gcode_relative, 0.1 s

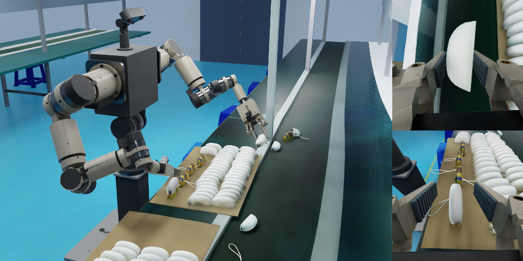R 314 -243 107, -6 85 -52, 100 8 0, 52. L 616 73 186, 57 -48 -67, -79 -10 -61, 34. Camera 948 -1674 861, -32 88 -34, 94 34 0

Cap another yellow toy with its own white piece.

T1 G91 G1 X0.0 Y0.0 Z0.0 A0.0 B0.0 C0.0 S52.1
T2 G91 G1 X-19.9 Y-16.8 Z7.9 A3.4 B-3.9 C-6.4 S0.0
